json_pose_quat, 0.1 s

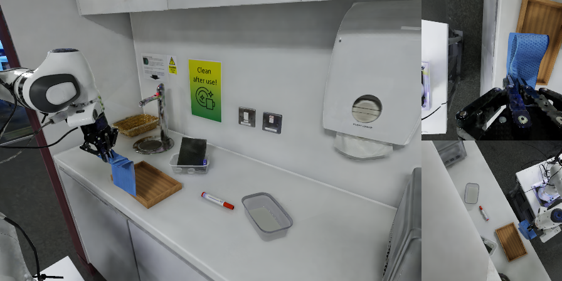R 339 205 206, 15 4 -99, 98 14 15, 9. Camera 63 -525 604, 65 63 -44, 69 -73 -2
{"arm": {"position": [0.339, 0.205, 0.206], "rotation": [0.045, 0.651, 0.755, 0.064], "gripper": 0.009}}

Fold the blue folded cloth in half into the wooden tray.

{"arm": {"position": [0.331, 0.230, 0.192], "rotation": [0.062, 0.701, 0.707, 0.064], "gripper": 0.000}}
